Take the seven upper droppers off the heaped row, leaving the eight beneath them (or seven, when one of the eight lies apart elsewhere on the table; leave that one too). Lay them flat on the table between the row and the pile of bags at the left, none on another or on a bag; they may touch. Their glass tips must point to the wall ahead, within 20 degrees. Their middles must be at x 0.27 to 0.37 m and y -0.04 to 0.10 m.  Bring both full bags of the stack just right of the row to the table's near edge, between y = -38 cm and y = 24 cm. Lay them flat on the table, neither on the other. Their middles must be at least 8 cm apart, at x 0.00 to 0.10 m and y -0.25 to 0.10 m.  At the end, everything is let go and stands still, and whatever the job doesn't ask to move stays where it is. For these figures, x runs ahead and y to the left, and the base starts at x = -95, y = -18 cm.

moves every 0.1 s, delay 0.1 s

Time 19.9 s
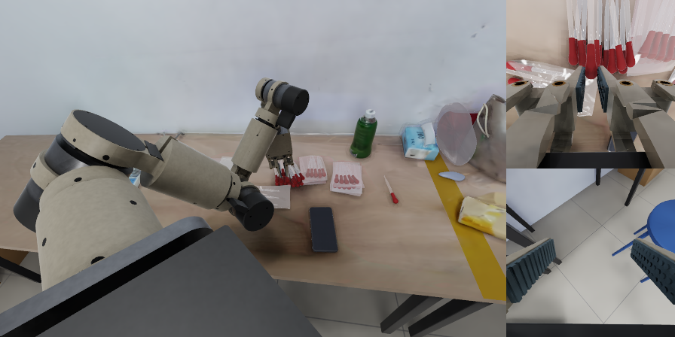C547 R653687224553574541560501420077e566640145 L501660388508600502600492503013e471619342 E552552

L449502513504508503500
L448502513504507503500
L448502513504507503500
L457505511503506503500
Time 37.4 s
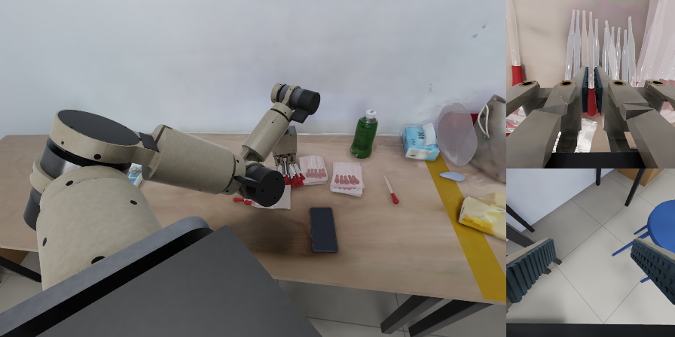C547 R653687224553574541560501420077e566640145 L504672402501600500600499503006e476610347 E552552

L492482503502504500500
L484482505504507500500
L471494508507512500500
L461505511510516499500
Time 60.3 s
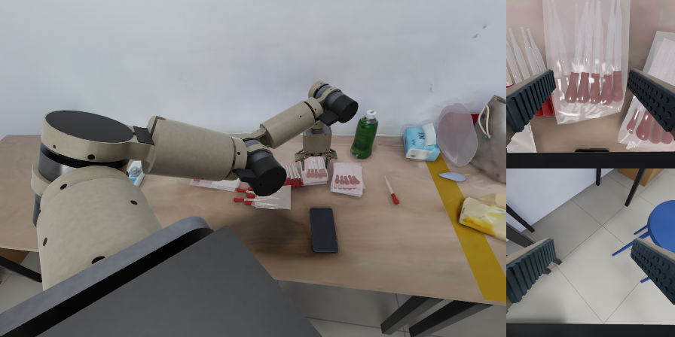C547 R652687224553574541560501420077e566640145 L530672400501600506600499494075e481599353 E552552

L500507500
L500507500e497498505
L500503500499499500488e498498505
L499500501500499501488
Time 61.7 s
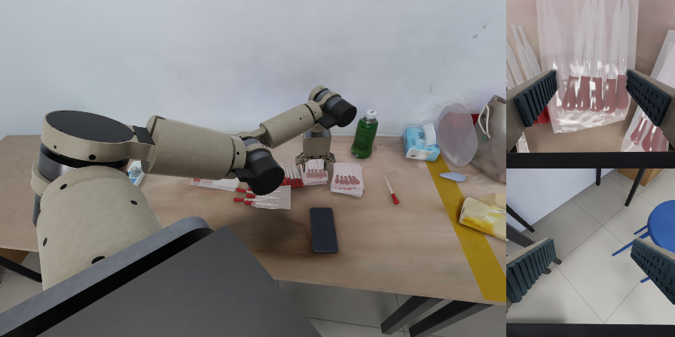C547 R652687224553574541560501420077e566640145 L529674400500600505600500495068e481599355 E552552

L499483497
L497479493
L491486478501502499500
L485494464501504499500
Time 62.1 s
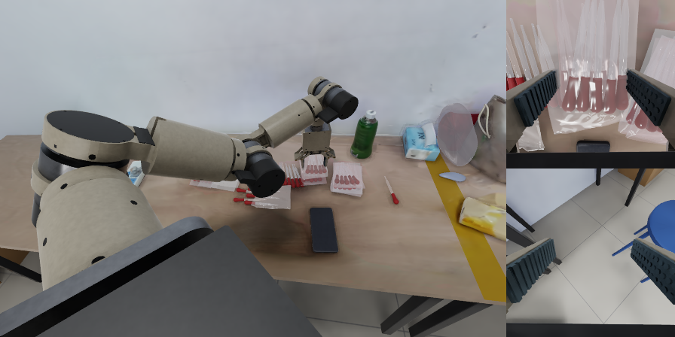C547 R652687224553574541560501420077e566640145 L528667397501600506600500495068e480601351 E552552

L480500453501504500500
L477502448502504500500
L477503446501504499500e481537464
L477502447501504500500e479532468
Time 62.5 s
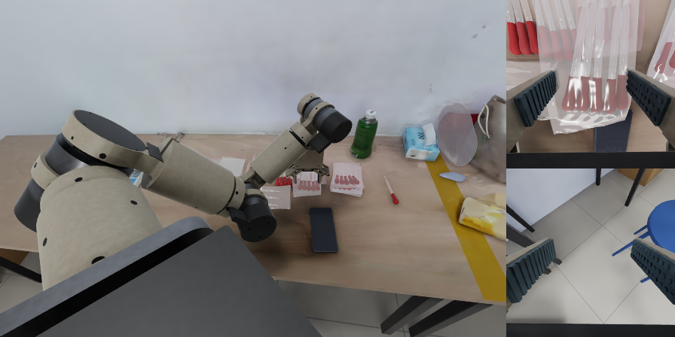C547 R652687224553574541560501420077e566640145 L519666377501600508599500489068e475618335 E552552

L476503449502504500500
L477503449501503499500
L479507453
L481510457500501500500
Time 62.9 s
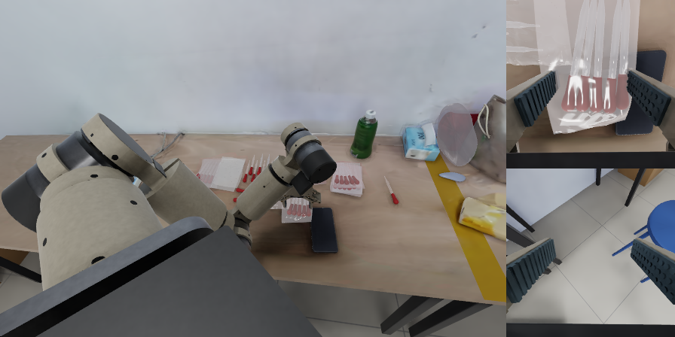C547 R652687224553574541560501420077e566640145 L508667356502599510599499484068e467629321 E552552

L483511462e478515478
L486512467e478513483
L490513479
L494514489
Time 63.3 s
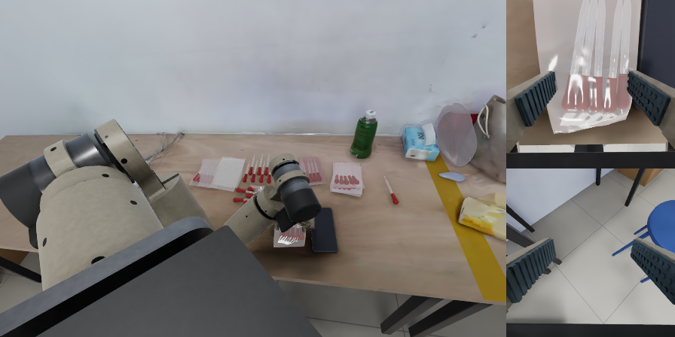C547 R652687224553574541560501420077e566640145 L502672341502599510599499483068e458635311 E552552

L497511496
L499508499
L500504500
Le498501505
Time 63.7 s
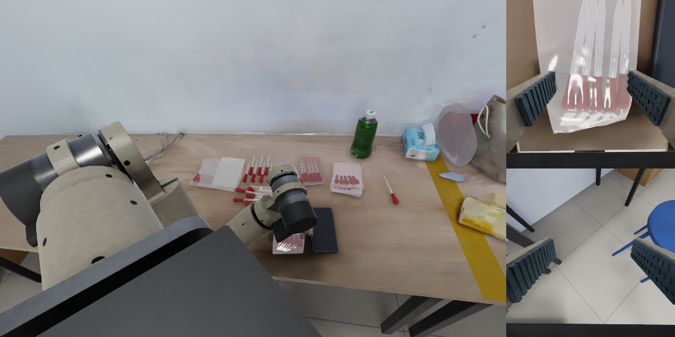C547 R652687224553574541560501420077e566640145 L501676339502599510599499483068e455637309 E552552

Le498501505
hold
hold
hold
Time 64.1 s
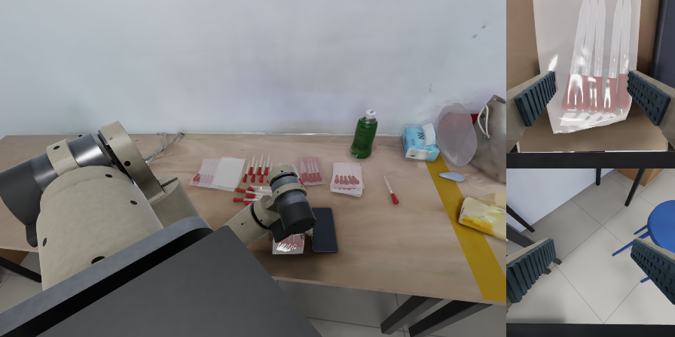C547 R652687224553574541560501420077e566640145 L501677339502599510599500483068e454637310 E552552

L500499500500500500514
L500499500500500500508
L500500500500500500506
hold
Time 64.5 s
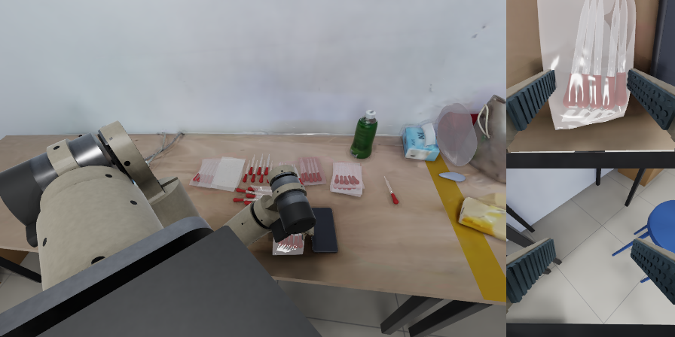C547 R652687224553574541560501420077e566640145 L501676339502599510599500483074e454637310 E552552

hold
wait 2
L500493502
L501486504
L504476512
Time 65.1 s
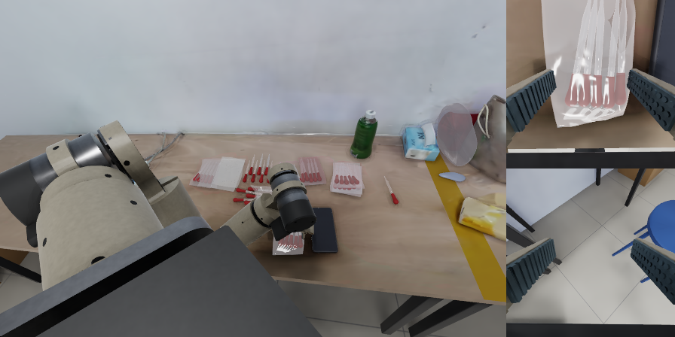C547 R652687224553574541560501420077e566640145 L501674339502599510599500483074e456636312 E552552

L506469518
L515478533499498498500
L522490547498497497500
L523496555498496498500
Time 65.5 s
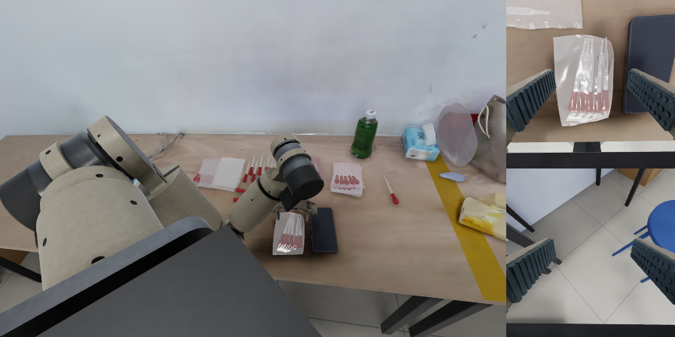C547 R652687224553574541560501420077e566640145 L504666348503600509599499484074e464632318 E552552

L525499558497495498500
L525499558497495498500
L525499559497496498500
L524500557497496498500e507469546
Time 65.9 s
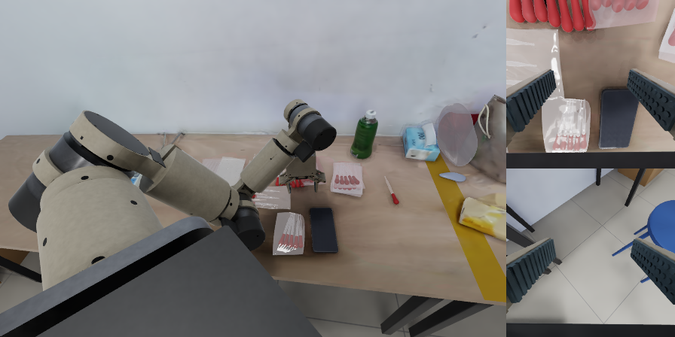C547 R652687224553574541560501420077e566640145 L517666375506600504600495492074e471621338 E552552

L522499554498496498500
L517499545499496498500
L514498536499497499500
L510499523
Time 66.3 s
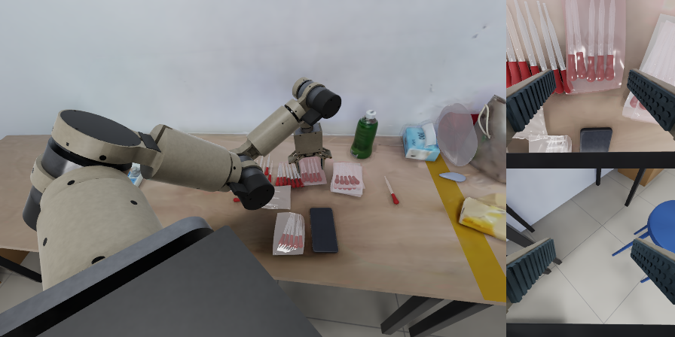C547 R652687224553574541560501420077e566640145 L526666396508600501600492498074e474608354 E552552

L506498514499499499500
L502499506
hold
hold
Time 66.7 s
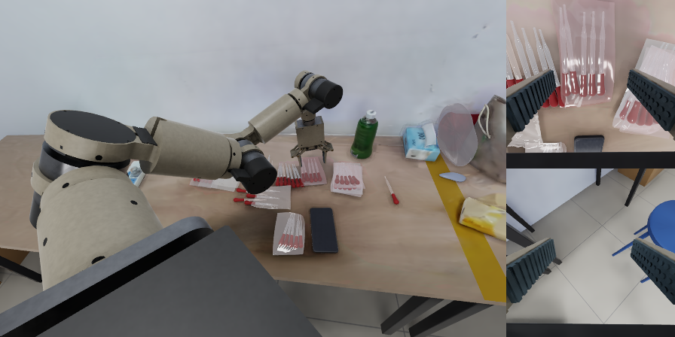C547 R652687224553574541560501420077e566640145 L528666401509600500600491499074e475601359 E552552

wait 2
L500501507
L499503514500502500500
L498511512
L499519508
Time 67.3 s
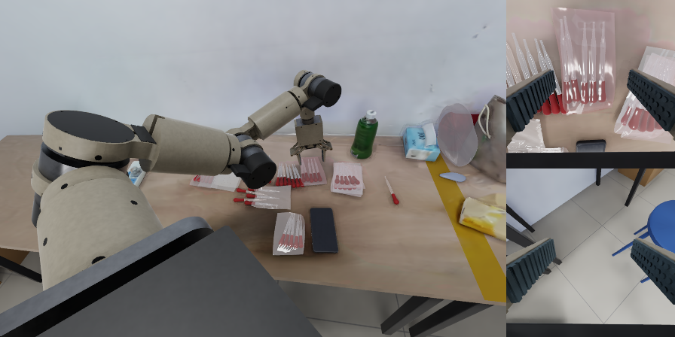C547 R652687224554574541560501420077e566640145 L528667404509600500600491498074e475599360 E552552

L499519504
L499516501
L500513499
L500510499
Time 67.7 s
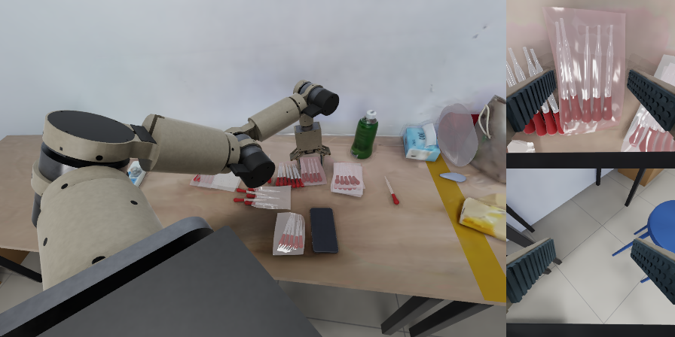C547 R652687224554574541560501420077e566640145 L528675406509600500600491498074e475599361 E552552

L502505500
L503502500500500501500
L503500500500500503500
L503500500500500504500
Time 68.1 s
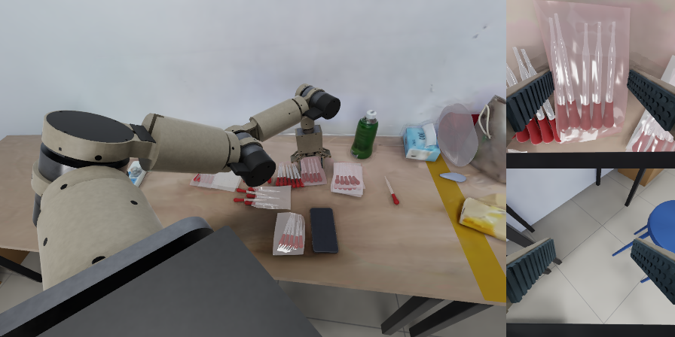C547 R652687224554574541560501420077e566640145 L528678406508600500600492497074e476597362 E552552

L502500500500500504500e509477505
L501500500500500504500e511470505
L499500502501500502491
L501498500500500501491
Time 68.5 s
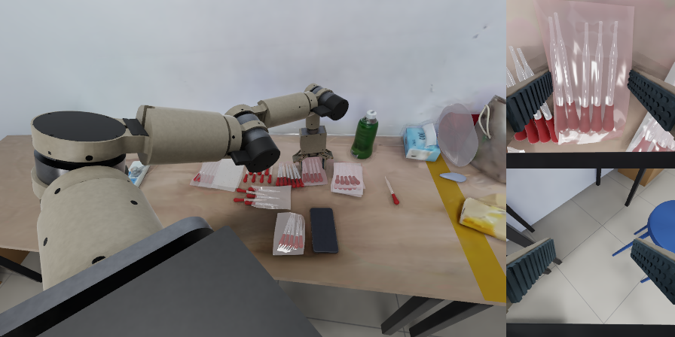C547 R652687224554574541560501420077e566640145 L529678406502600500600498497074e480586364 E552552

L501500500500500500493
L500499500500500500494e499502500
L500499500500500500494
L500500501500500500504
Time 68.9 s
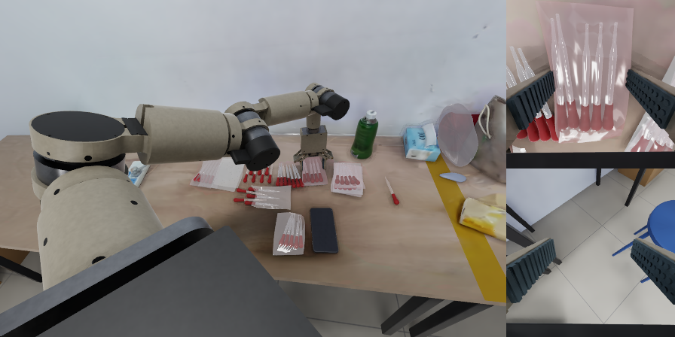C547 R652687224554574541560501420077e566640145 L529678406502600500600498497072e481584364 E552552

hold
hold
Le499505499
L500495500
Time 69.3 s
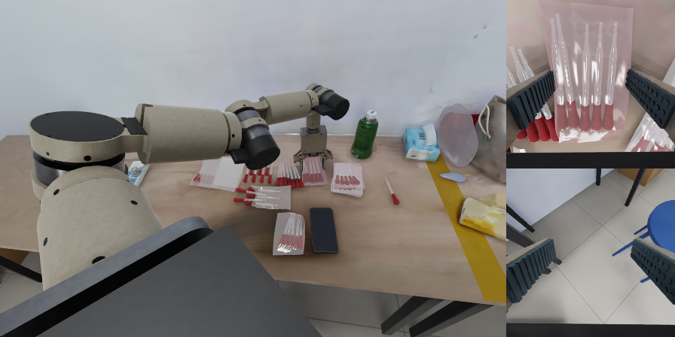C547 R652687224554574541560501420077e566640145 L529678406502600500600498497071e481584364 E552552

L500491500
L500482499
L499475499e490518502
L495479493
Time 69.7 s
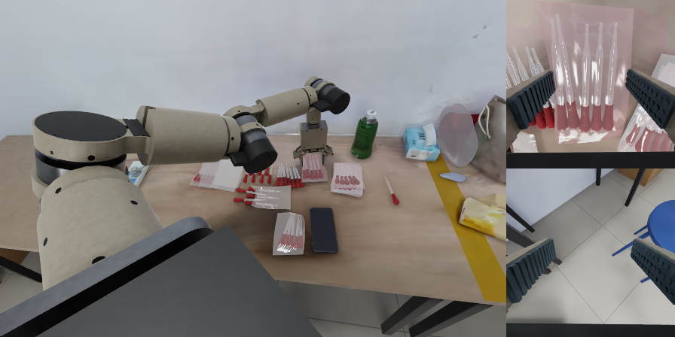C547 R652687224554574541560501420077e566640145 L529672406502600500600498497071e478589364 E552552

L491483487500501500500
L480493474500503500500
L472499463500504500500
L467503458500504501500
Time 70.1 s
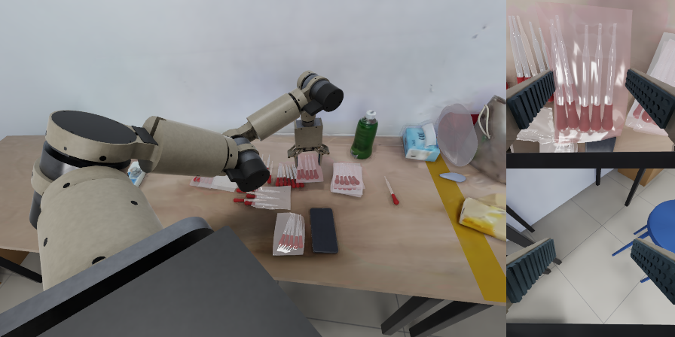C547 R652687224554574541560501420077e566640145 L522666398502600500600498495071e472603361 E552552

L467502456500504500500
L467502456500505500500
L467503456499505501500
L469503457499504500500
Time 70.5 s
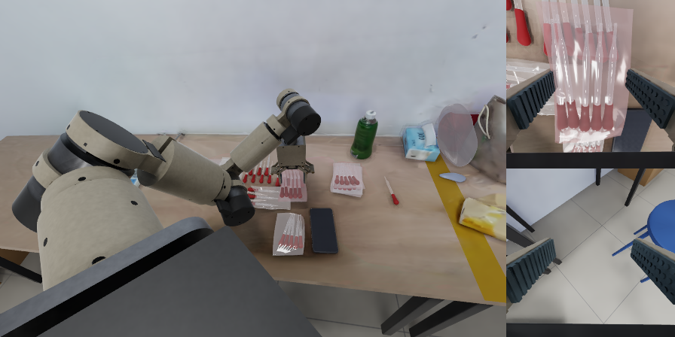C546 R654687218554574541559501420077e566639139 L508666375500600500600500490071e464620345 E552552

L471503459500504500500
L475503464
L478503468
L483502474
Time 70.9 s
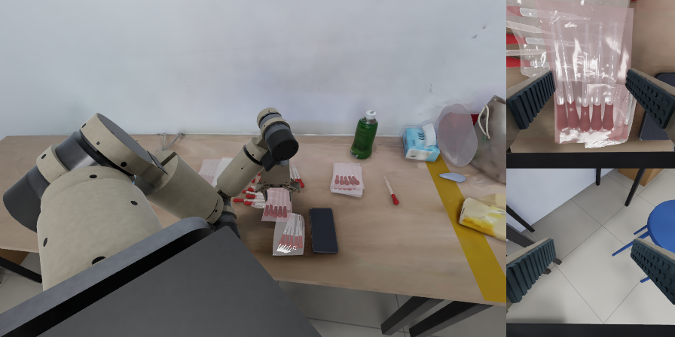C546 R654687218554574541559501420077e566639139 L496667360500600501599500488071e457630335 E552552

L487502479
L492501485
L496501489
L499500493
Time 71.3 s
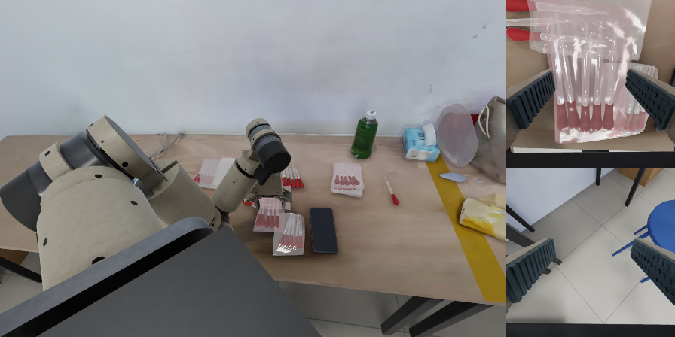C546 R654687218554574541559501420077e566639139 L490668354500600501599500488071e456633326 E552552

L502500495
L502499497
L502499497
L502499498
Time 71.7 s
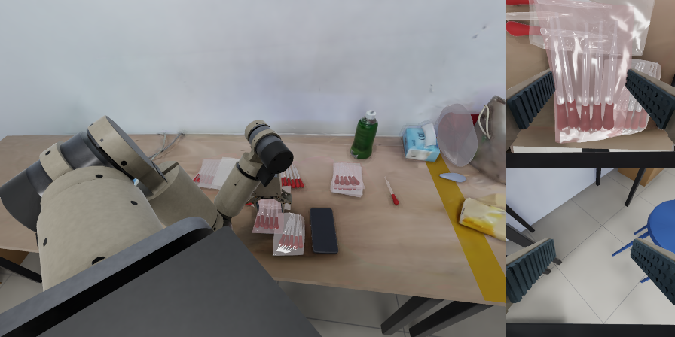C546 R654687218554574541559501420077e566639139 L490668353500600500599500488071e458633322 E552552

L502499498
hold
hold
hold
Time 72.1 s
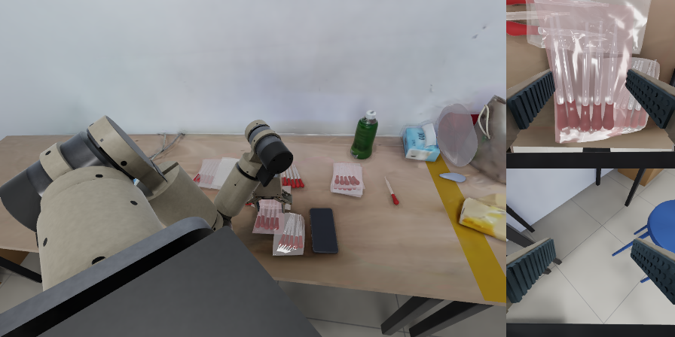C546 R654687218554574541559501420077e566639139 L490668352500600500599500487071e458633322 E552552

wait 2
B495500500
B490499500
B485499500
B481499500
B480499500
B479500500
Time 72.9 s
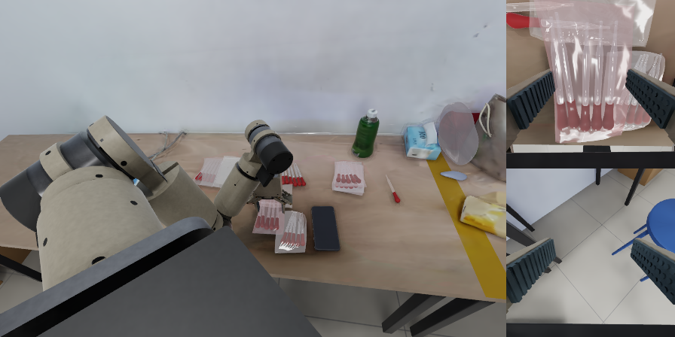C547 R652687224554574541560501420077e565640144 L488668357500600500599500487071e456634327 E552552

B479500500
B479500500
B479500500
B480499500
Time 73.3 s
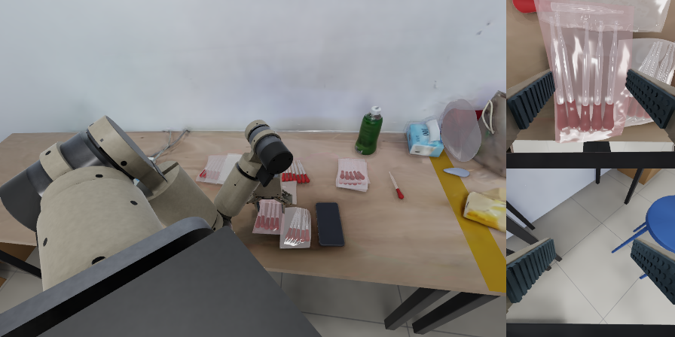C546 R655682221553574541560501420077e568635142 L490663354500600500599500487071e458629324 E552552

B480499499
B480499500
B479499500
B484500500
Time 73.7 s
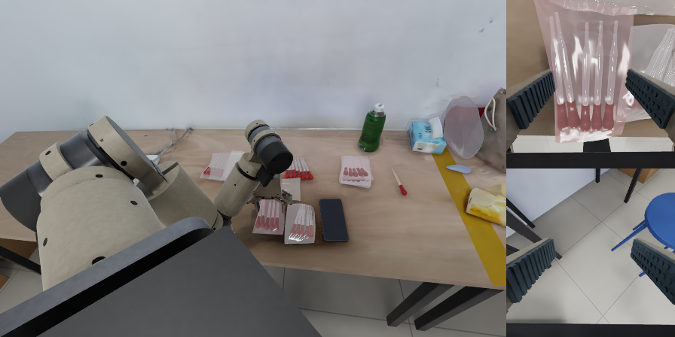C546 R655686221554574541560501420077e568639142 L491667355500600500599500486071e459633325 E552552

B489500500
B494500500
hold
hold
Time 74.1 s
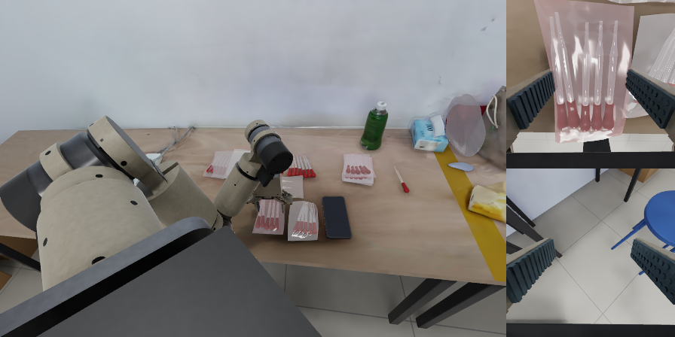C546 R657682221553574541560501420077e570635142 L493663354500600500599500487071e460629324 E552552

hold
L499507500
L499513499
L498516499499499500500
L498518499
L498514499e496503488
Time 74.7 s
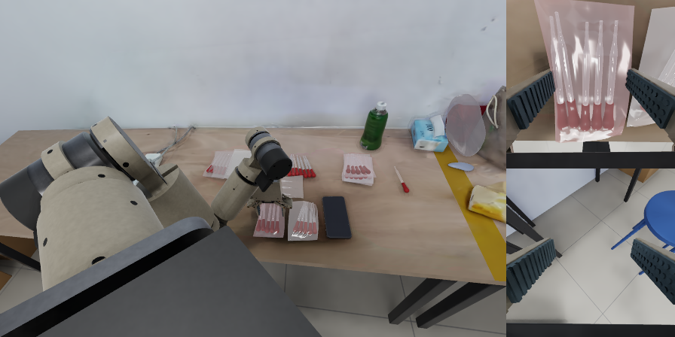C546 R657682221553574541560501420077e570635142 L492669354501600499599499487071e457631322 E552552

L499509500e500502488
L500505499
hold
hold
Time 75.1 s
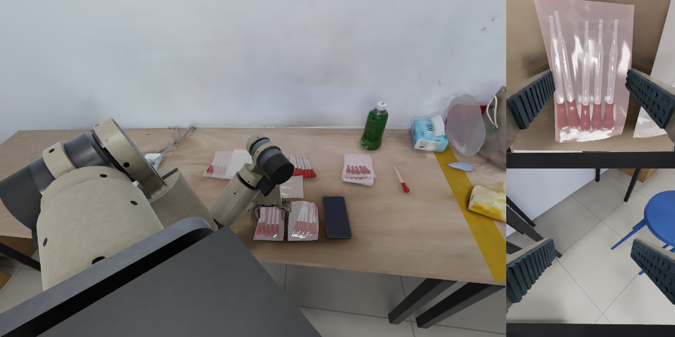C546 R657682221553574541560501420077e570635142 L492673354500600499599500488071e456632319 E552552

hold
L501499500500500500514
hold
hold
hold
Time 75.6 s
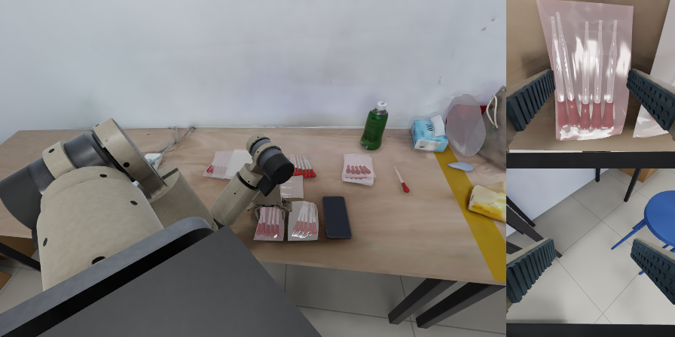C546 R657682221553574541560501420077e570635142 L492672354500600499599500488074e456632319 E552552

hold
hold
L500495501
L500490501
L500482500
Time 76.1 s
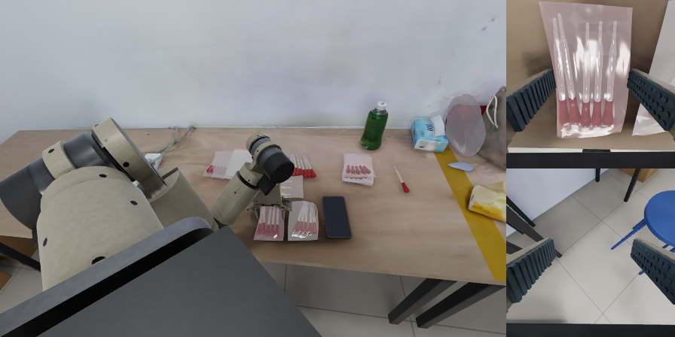C546 R657682221553574541560501420077e570635142 L492671354500600499599500488074e457631320 E552552

L501476500
L502475501
L501475501e540481476
L502483499
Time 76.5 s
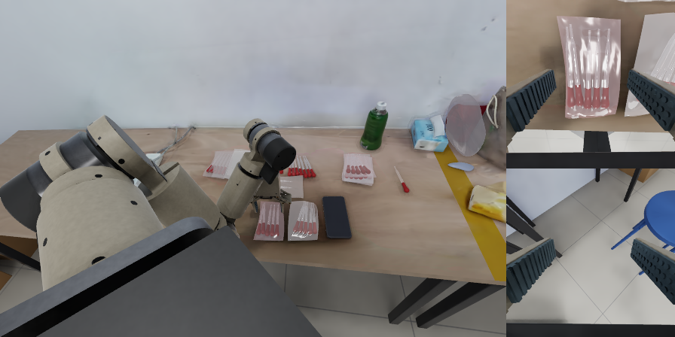C546 R657682221553574541560501420077e570635142 L491661354500600500599500488074e464628320 E552552

L503490497
L501495500
hold
hold
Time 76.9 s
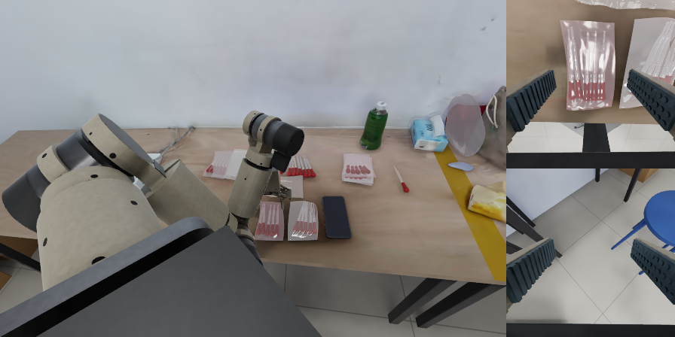C546 R657682221553574541560501420077e570635142 L492658354500600499599500488074e473623314 E552552

hold
hold
hold
hold
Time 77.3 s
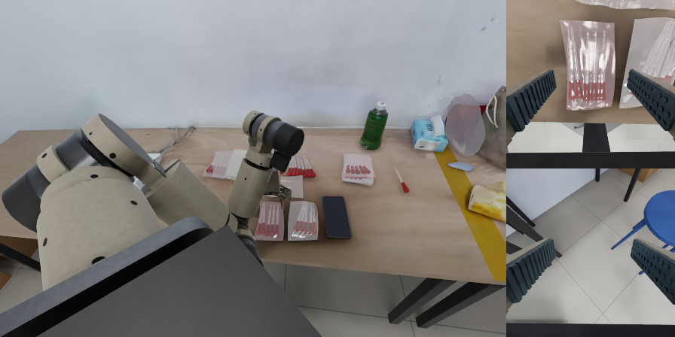C546 R657682221553574541560501420077e570635142 L492658354500600499599500488074e473623314 E552552

hold
hold
hold
hold
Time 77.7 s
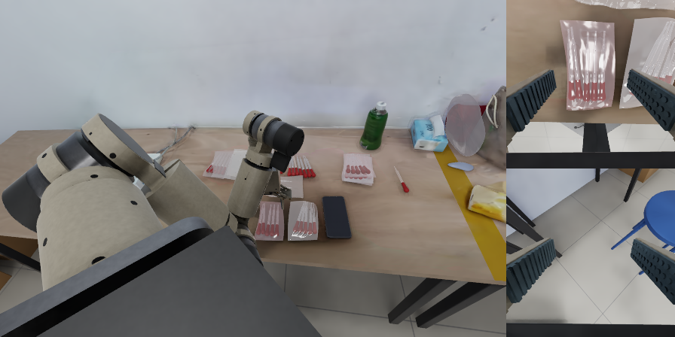C546 R657682221553574541560501420077e570635142 L492658354500600499599500488074e473623314 E552552

hold
hold
hold
hold
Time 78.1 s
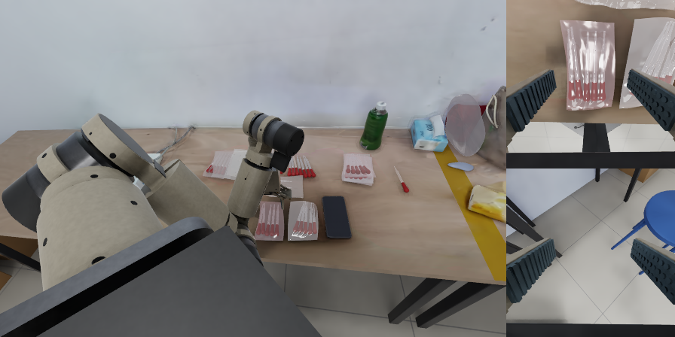C546 R657682221553574541560501420077e570635142 L492658354500600499599500488074e473623314 E552552

done
